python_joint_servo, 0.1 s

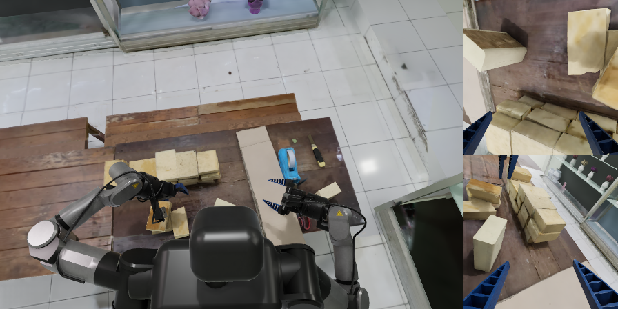R joints 18 -40 -23 -124 74 -70 0, 293 -193 263, 42 82 -39, 88 -27 39, 78. L joints -38 82 -38 -121 -81 -65 40, 296 188 211, -3 -44 -90, -14 89 -43, 100. Camera 26 -42 1296, 38 -1 -92, -3 -100 0
right.servo_j([0.312, -0.703, -0.400, -2.164, 1.287, -1.220, -0.008])
right.gripper.move(0.078)
left.servo_j([-0.660, 1.429, -0.666, -2.119, -1.405, -1.132, 0.704])
left.gripper.move(0.100)

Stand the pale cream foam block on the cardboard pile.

right.servo_j([0.404, -0.586, -0.283, -2.113, 1.303, -1.202, -0.068])
right.gripper.move(0.077)
left.servo_j([-0.695, 1.452, -0.718, -2.164, -1.528, -1.227, 0.728])
left.gripper.move(0.101)
